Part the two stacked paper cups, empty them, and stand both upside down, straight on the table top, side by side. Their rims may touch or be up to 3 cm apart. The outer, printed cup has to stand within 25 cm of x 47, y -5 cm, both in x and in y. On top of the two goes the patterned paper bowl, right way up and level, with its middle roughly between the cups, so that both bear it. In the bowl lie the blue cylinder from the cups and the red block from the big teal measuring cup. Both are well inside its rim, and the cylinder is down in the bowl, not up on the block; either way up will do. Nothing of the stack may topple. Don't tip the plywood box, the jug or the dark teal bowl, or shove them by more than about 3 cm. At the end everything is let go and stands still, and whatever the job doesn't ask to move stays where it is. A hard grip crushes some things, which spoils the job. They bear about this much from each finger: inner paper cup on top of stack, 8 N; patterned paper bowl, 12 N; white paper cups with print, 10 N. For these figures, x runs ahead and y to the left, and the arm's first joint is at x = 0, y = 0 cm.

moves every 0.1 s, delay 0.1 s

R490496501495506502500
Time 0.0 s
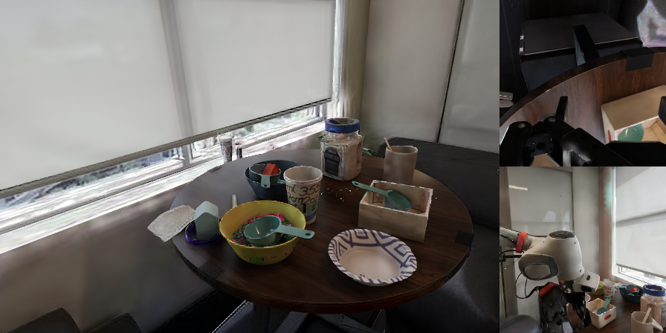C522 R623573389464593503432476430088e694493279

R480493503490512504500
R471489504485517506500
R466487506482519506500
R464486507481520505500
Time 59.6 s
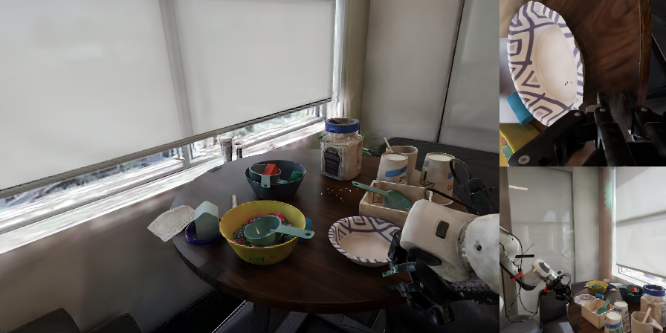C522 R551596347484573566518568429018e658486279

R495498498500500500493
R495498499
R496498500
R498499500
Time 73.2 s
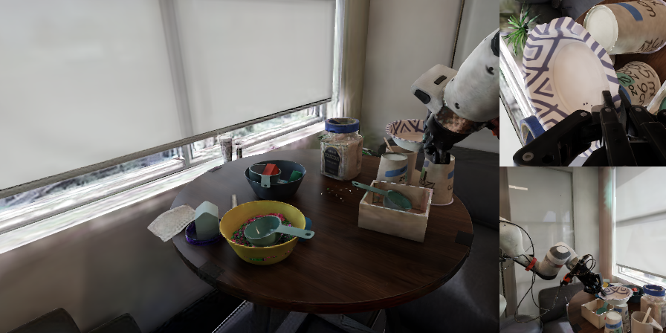C522 R593560408514565575484576437010e664486279

R507512506487502499500
R504508503490501499500
R501505500493500498500
R500502497495500498500
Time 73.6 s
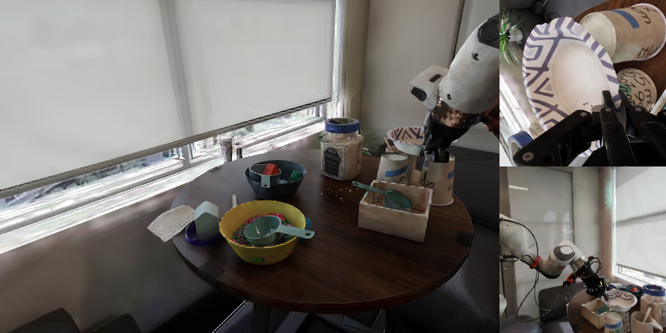C522 R595563411515571569481570431010e663485283

R500501495496499497500
R500503495496499497500
R501506495497499498500
R500507497497500498500
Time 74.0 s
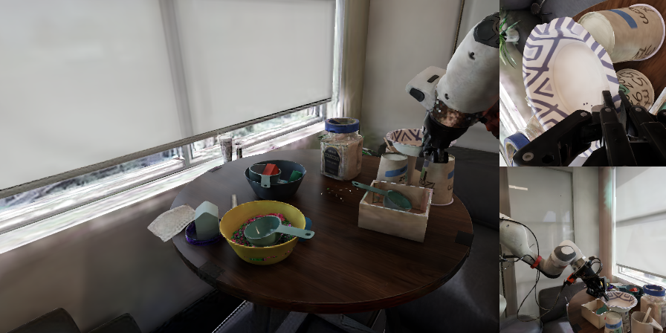C522 R595564411515572567482569430010e663485284

R501509497
R501511497
R501510497
R501507497
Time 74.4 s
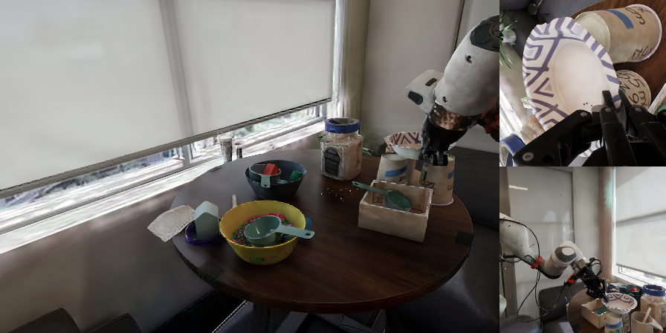C522 R595566411515573566483568429010e662484285

R501504498
R501502498500500499518
R501502498500500499518
R501502498500500499515
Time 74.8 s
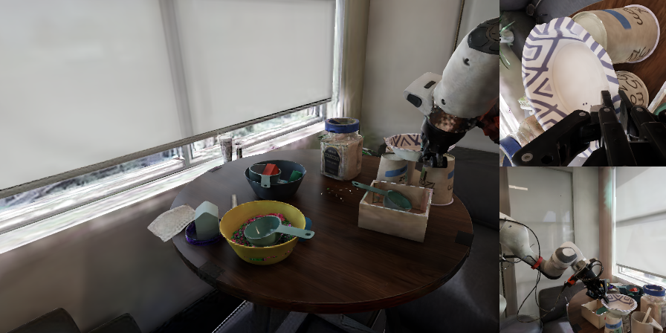C522 R595567411516574566483568428016e662484286

R501502498500500499507
R502501498
R503501499
R503501499
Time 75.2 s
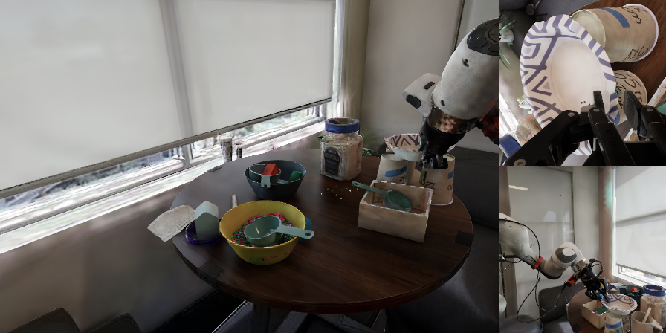C522 R594567410516574566483568428028e662484286

R503500500
R502500499
hold
hold
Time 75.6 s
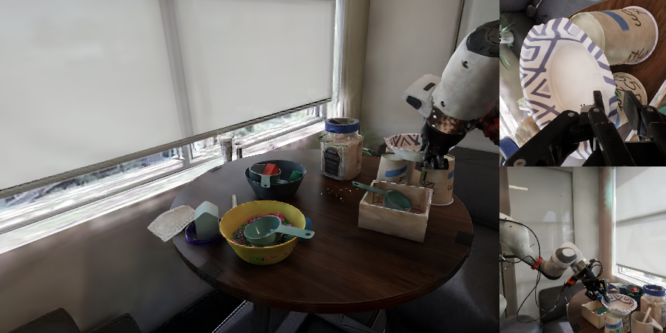C522 R595568410516574566483568428028e662484286

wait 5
R499490495
R498481491
R496471482
R493462476
R491449472
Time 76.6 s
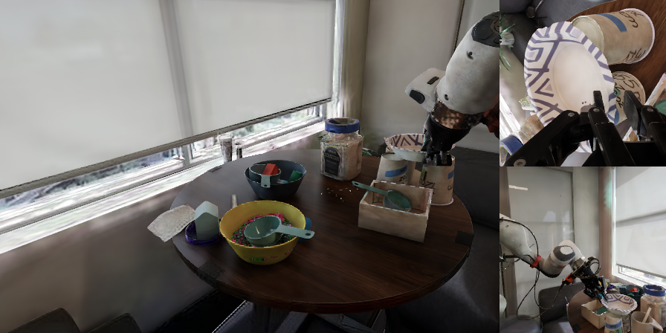C522 R595563407517574566482568429028e664485281

R490440471
R484452478497505501515
R478468485493511503515
R471491494489516504513
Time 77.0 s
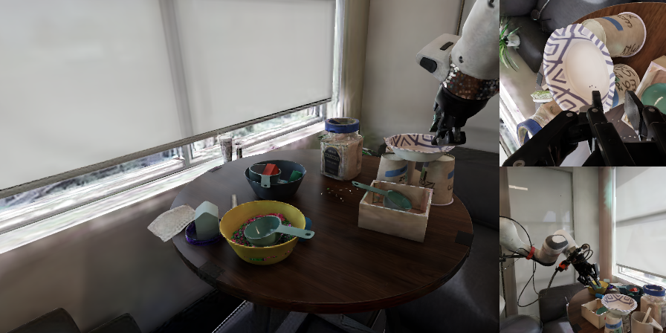C522 R593548398519574564478567429039e667487277

R464507502487520506500
R460517509486523506500
R458522514485524507500
R457522515485525507500
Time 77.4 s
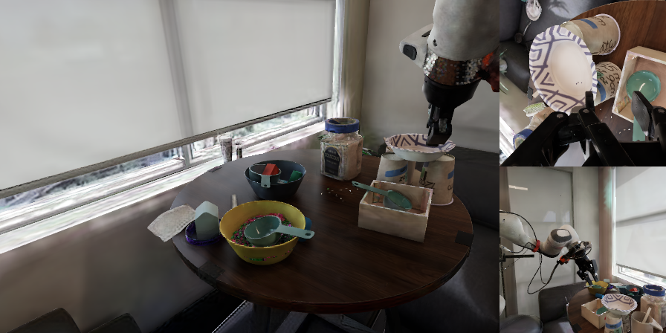C522 R586550394526582551461558428043e661485285

R457521515485525507500
R458519513485526507500
R458519512485526507500
R458519512486526507500
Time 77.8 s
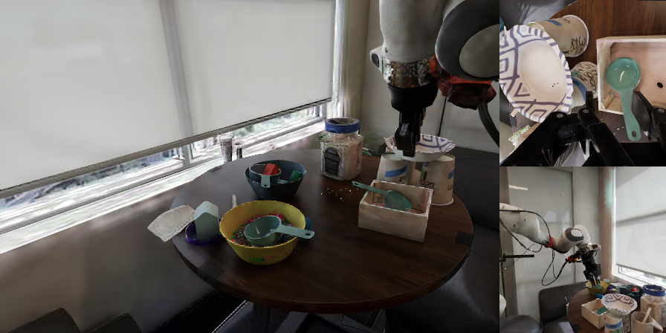C522 R578555395530589536444546432043e653483299

R459520512486526507500
R459520511486526506500
R460521511485526506500
R460521511485526506500
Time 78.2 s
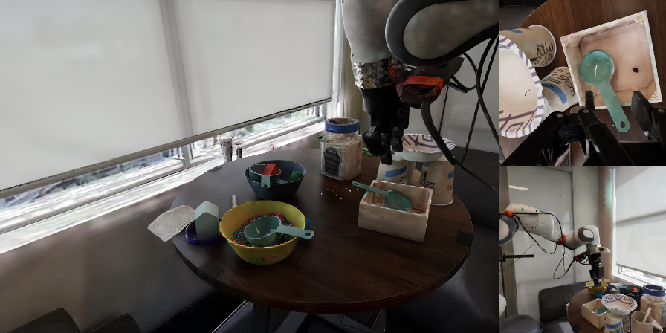C522 R567560395530594514424533444043e645486316

R460522511485526506500
R460522511486527506500
R460523510486527505500
R461523509486527505500
